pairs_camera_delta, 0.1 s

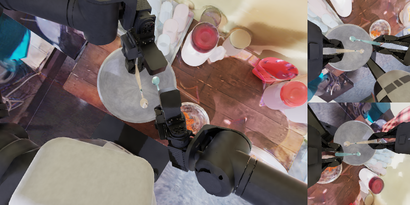R 34 13 657, -11 -37 92, 98 -21 3, 13. L -61 -112 659, -10 39 92, -89 37 -26, 13. Camera 874, 0 -7 -100

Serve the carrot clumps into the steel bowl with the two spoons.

R: position x=-14 y=-6 z=+17 rotation rx=-0.5 ry=-0.1 rz=-0.9 grip=-13 | L: position x=-11 y=+0 z=+19 rotation rx=-1.3 ry=+0.4 rz=-0.5 grip=-13
